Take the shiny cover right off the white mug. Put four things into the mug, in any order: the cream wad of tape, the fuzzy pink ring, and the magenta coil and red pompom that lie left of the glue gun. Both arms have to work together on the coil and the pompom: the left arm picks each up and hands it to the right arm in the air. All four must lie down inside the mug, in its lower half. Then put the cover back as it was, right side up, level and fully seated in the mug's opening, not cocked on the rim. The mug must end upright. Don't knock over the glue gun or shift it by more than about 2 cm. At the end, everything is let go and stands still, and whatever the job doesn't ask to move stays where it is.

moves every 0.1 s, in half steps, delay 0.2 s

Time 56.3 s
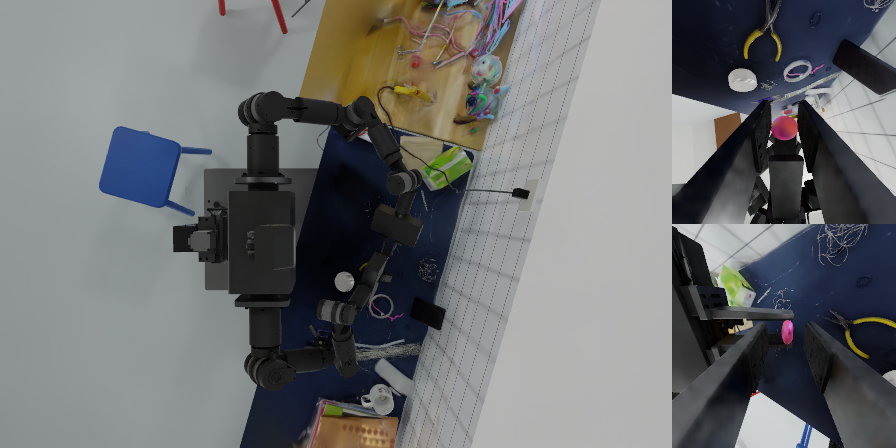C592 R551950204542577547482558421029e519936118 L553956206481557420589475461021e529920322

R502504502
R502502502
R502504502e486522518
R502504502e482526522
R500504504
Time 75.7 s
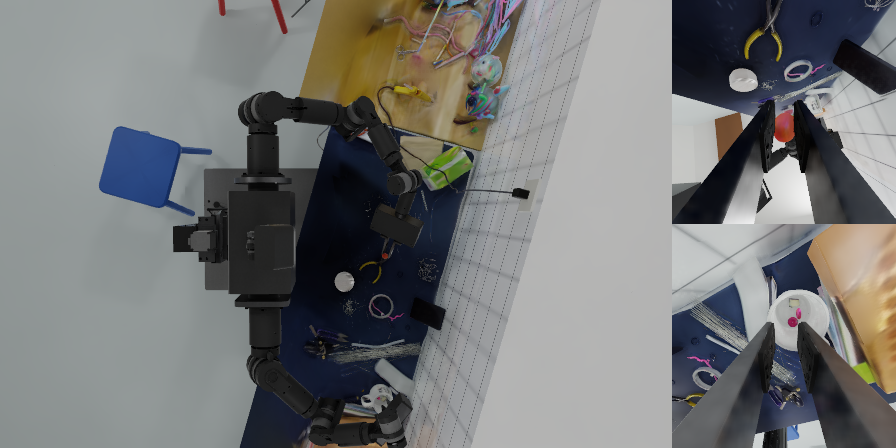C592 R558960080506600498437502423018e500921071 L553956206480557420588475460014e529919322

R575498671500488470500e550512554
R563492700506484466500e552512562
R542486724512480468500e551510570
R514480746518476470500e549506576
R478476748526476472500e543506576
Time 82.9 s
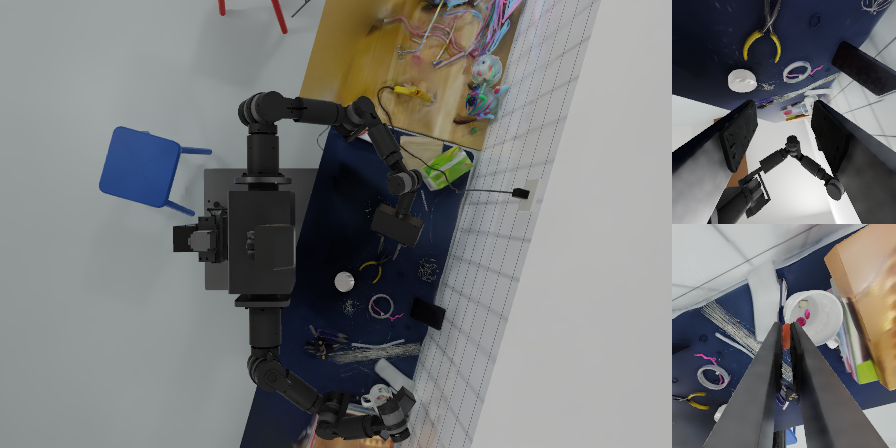C592 R554955076502600498438500422005e502920072 L554956206481557420589475461046e529919322

R498500496
hold
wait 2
R502518502e494510500
R510562506504500498500e478530498
R512608508508500496500e460552496
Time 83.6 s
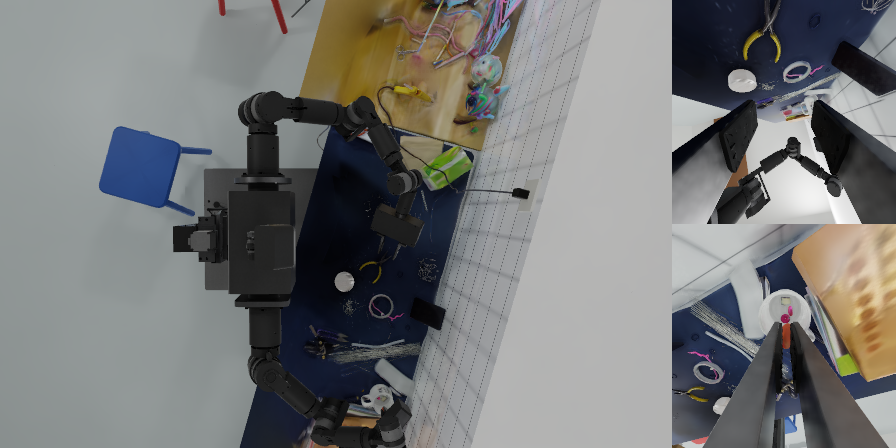C592 R553955073501600500437501423005e498921069 L554956206481557420589475461046e529919322

R506630508508500494500e448560496
R498618504504502496500e448550496
R494578502502502498500e466530498
R494532500e484512498
R498506498
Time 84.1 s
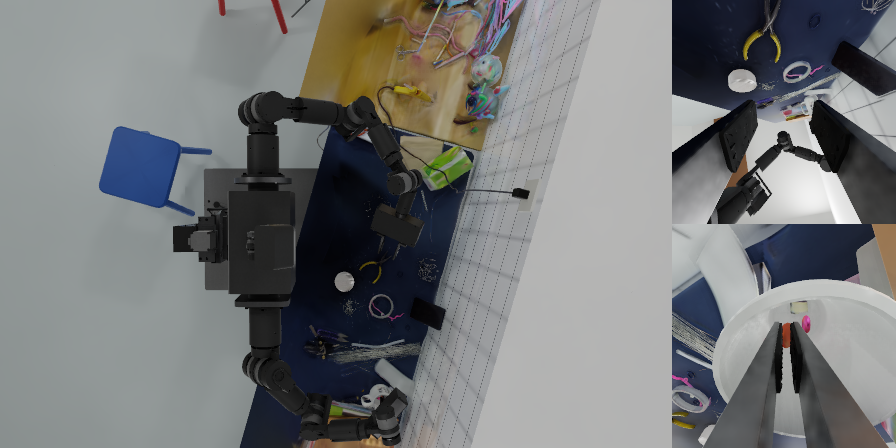C592 R554984075504600505436507423005e490930068 L554956206481557420589475461046e529919322

hold
hold
hold
R500500500500500500513
R500500500500500500513
hold
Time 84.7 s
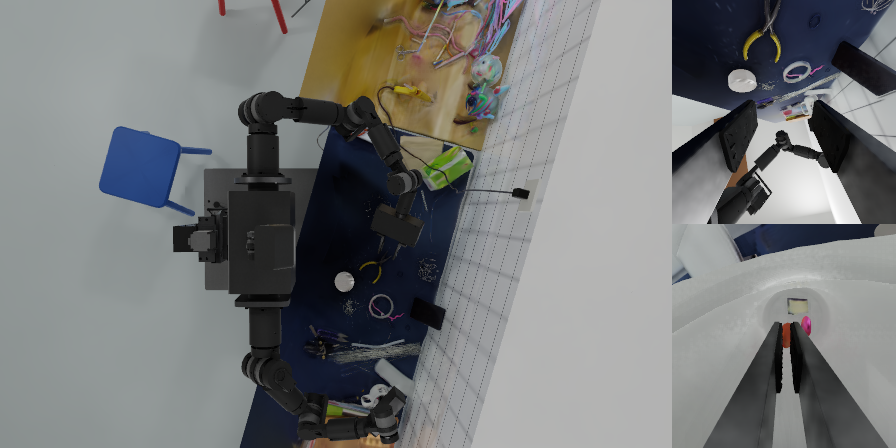C592 R554984075504600505436507423013e488932068 L554956206481557420589475461046e529919322

hold
hold
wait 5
R502482500e508494500
R504442500498498502500e526478502
R502400496496498504500e546460504
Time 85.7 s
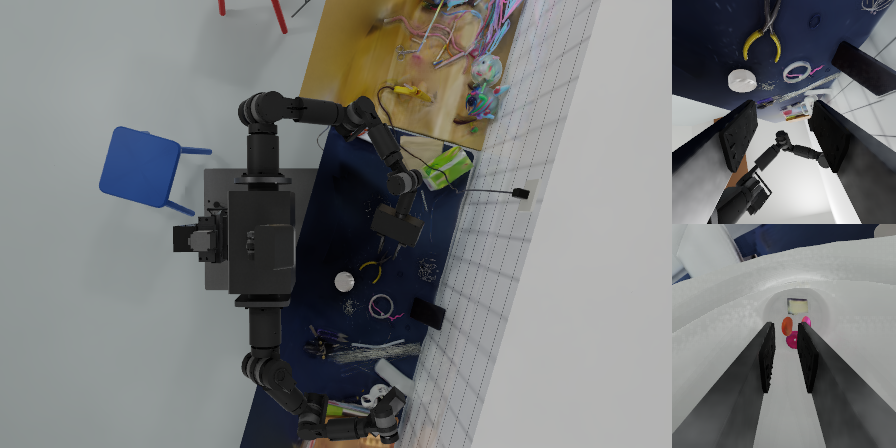C592 R554983075505600505436507423017e490929068 L554956206481557420589475461046e529919322

R496378492494500506500e552448506
R490384492492502504500e544446504
R492422496e528462502
R498468498e512484502
R500494500
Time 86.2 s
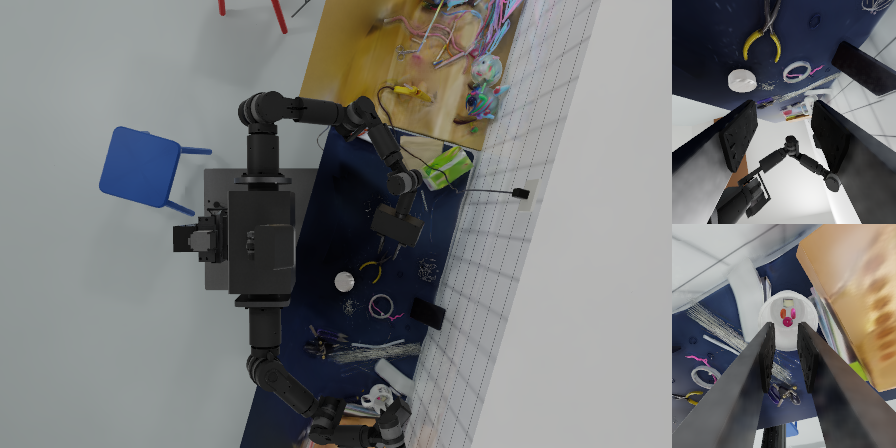C592 R553956073502600500436502423017e498921069 L554956206481557420589475461046e529919322

hold
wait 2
R504506514498496502500e508502508
R514524556494486506500e524512524
R519548614490474508500e542528548
R513568668488460508500e549544572
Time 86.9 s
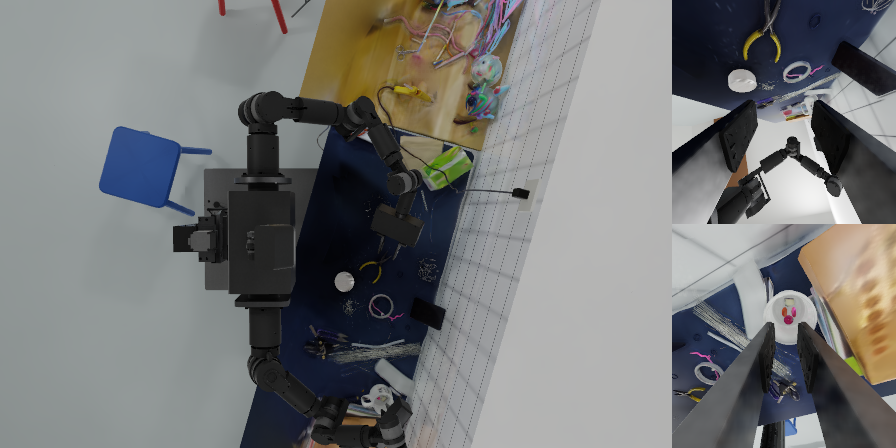C592 R554957078500600498439498420017e502922074 L554956206481557420589475461046e529919322

R494578710490450506500e551554594
R462582738494444504500e545560610
R426576753500440502500e535562624
R396560745506442500500e521558628
R374542719512446500500e507550622
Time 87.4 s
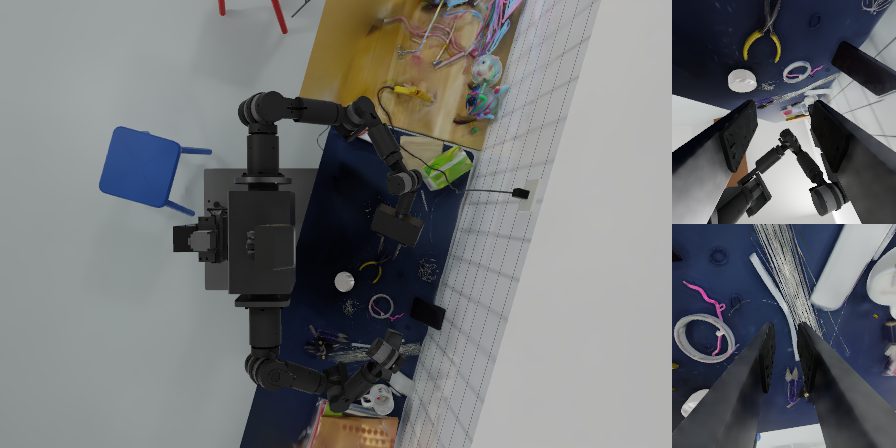C592 R548977135499599490481490402017e513933096 L554956206481557420589475461046e529919322

R371522681514454502500e495540608
R393508629514466502500e491528584
R431502574510478500500e492516548
R474500526504492500500e498506518
R496500506
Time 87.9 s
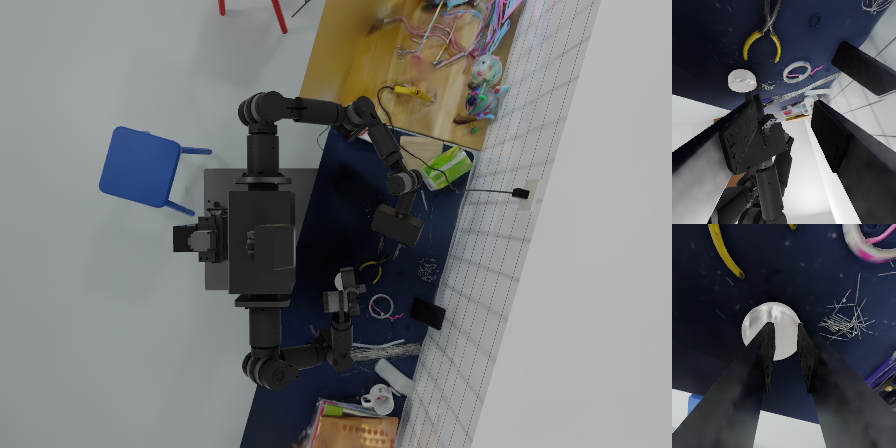C592 R519983177500600501518501402018e514943121 L554956206481557420589475461046e529919322

hold
hold
hold
R500504500500500500540
R500510500500500500540
R500512500500500500540
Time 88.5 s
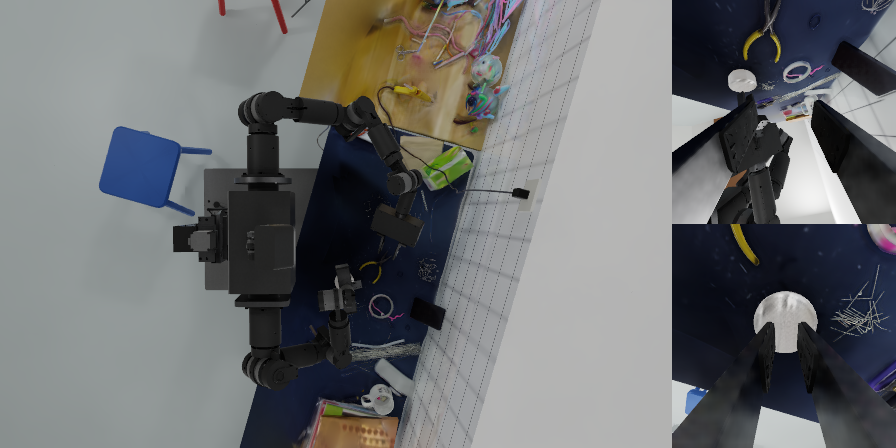C592 R519983178501600501519501402029e513944122 L554956206481557420589475461046e529919322

R500510500500500500529
R500510500500500500511
R500510500
R500510502e488514506
R500512502e486516506
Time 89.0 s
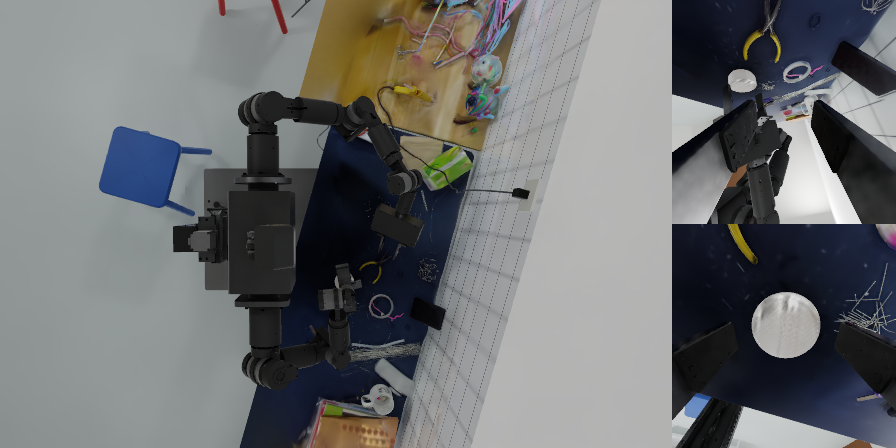C592 R519986178501600501519501402086e512945121 L554956206481557420589475461046e529919322

R500512500
R500510500
R500510500
R500508500
R500508500
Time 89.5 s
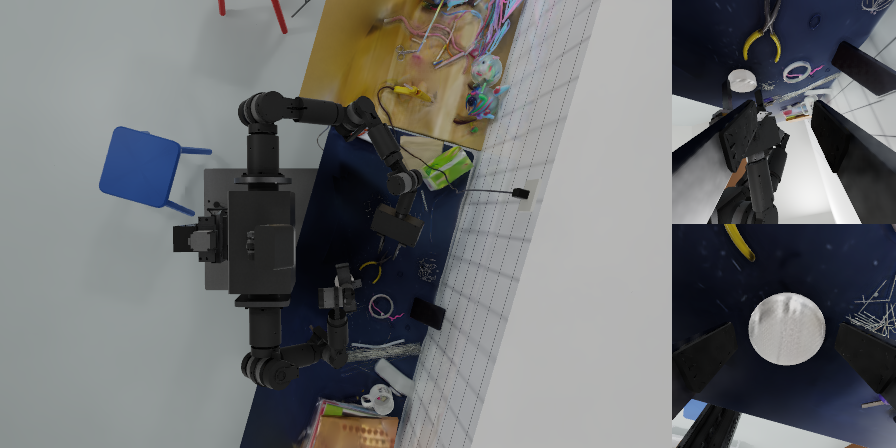C592 R519989178501600501519501402086e510947122 L554956206481557420589475461046e529919322

R500508500e488512506
R500506500e488514506
R498504500
R500504500
R500506500
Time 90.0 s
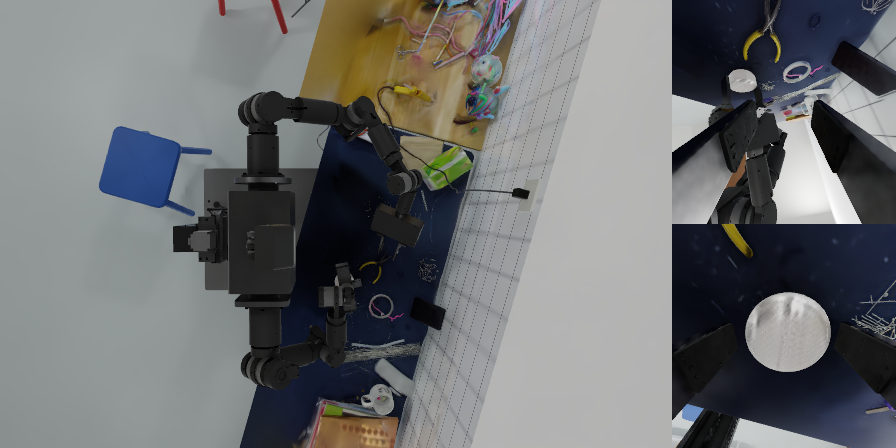C592 R519991178501600501519501402086e508949122 L554956206481557420589475461046e529919322

R500506500
R500504500
R500504500
R500504500e488510506
R500506500e488512508
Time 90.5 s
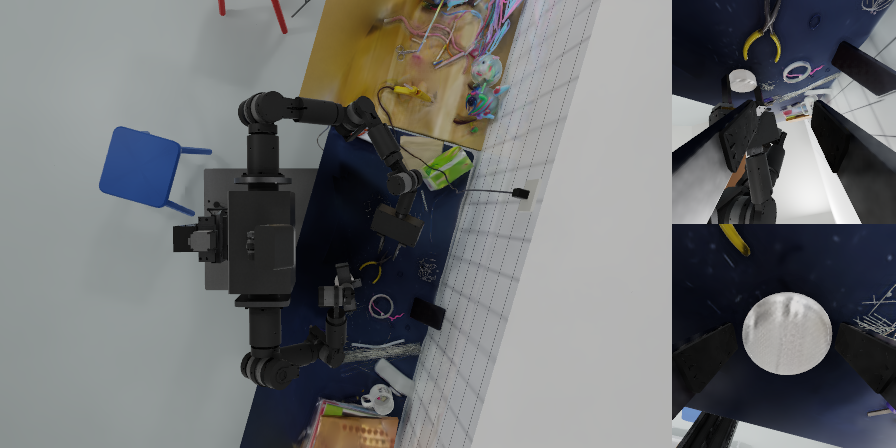C592 R519992178501600501518501402086e508950121 L554956206481557420589475461046e529919322

R500506500
R500504500
R500504500
hold
hold
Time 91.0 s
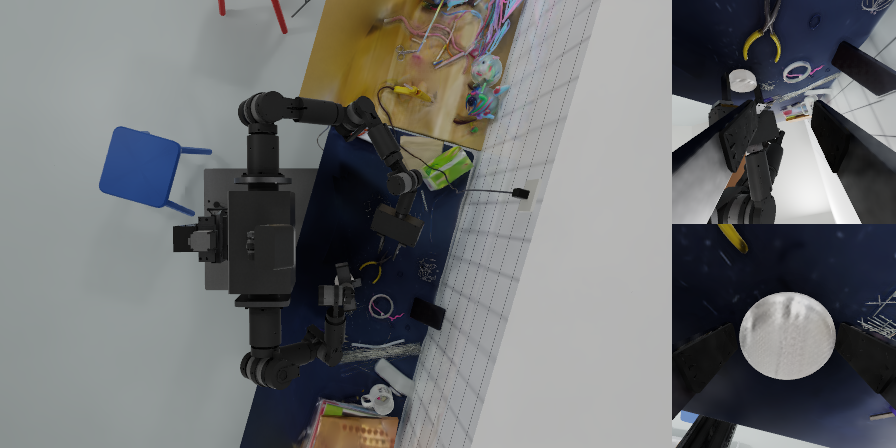C592 R519993178501600501519501402086e506951122 L554956206481557420589475461046e529919322

hold
hold
R500500500500500500479
R500500500500500500479
R500500500500500500492
R500500500500500500495
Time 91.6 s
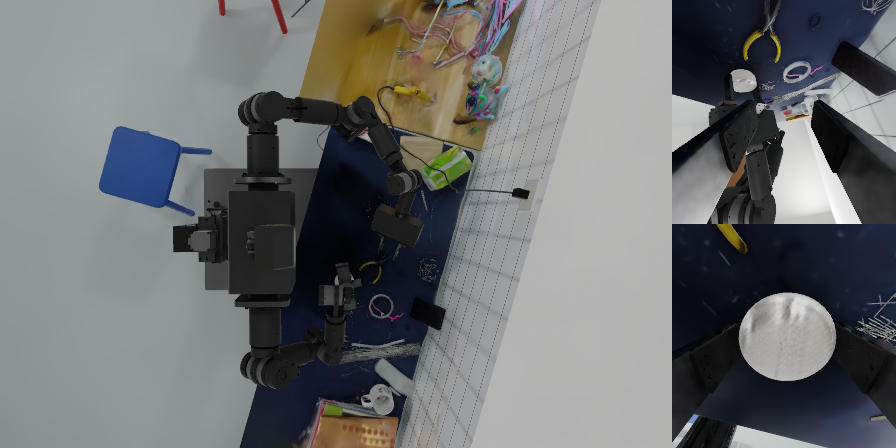C592 R519993178501600501518501402071e506951122 L554956206481557420589475461046e529919322

R500500500500500500495
R500500500500500500495
R500500500500500500505
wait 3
R504494490498502500500e506494496
R514476466494508502500e520480484
R526454436490516504500e536462472
R533432418488520506500e546446462
R533414408486522504500e548436458
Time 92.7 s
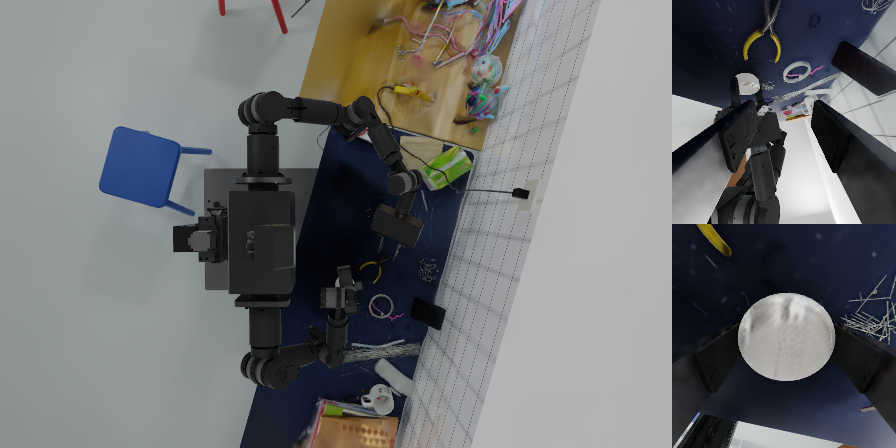C592 R522989171498600497512497401070e510947118 L554956206481557420589475461046e529919322

R529406410486522502500e544430458
R521410418490518502500e536434460
R512426434492512500500e524446466
R508454462494508498500e514466480
R504482486e504488494
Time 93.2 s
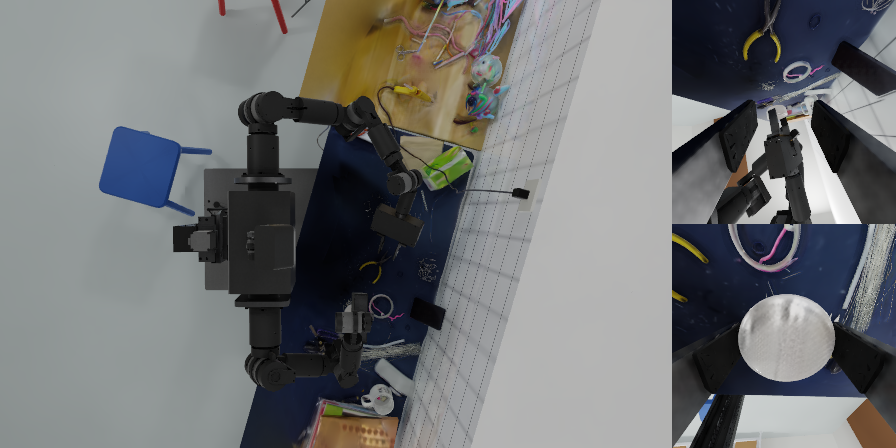C592 R528966149494599487495487401070e519933109 L554956206481557420589475461046e529919322

R500496498
hold
hold
hold
R508500492502502502500e498500492
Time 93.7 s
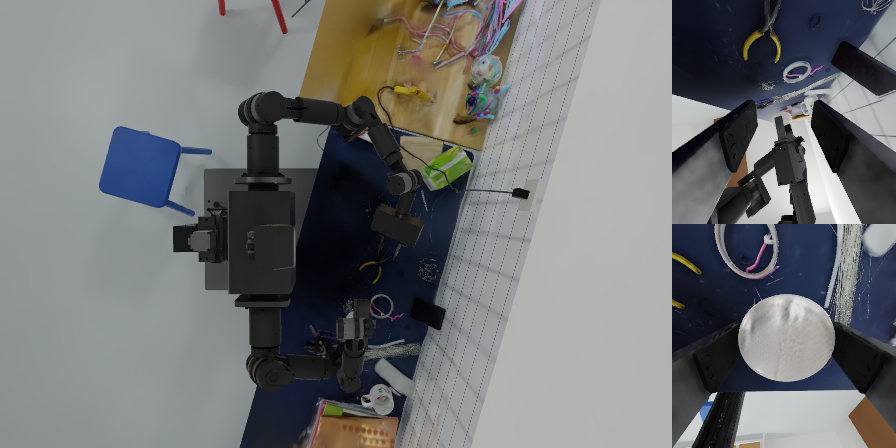C592 R528964147495599486493485401070e520929106 L554956206481557420589475461046e529919322

R526500472502510504500e494496474
R550500444504522506500e488490452
R567498412506532506500e480484434
R575494381508538504500e473480420
R573494355510540504500e465478416
R561494330510544502500e457476416
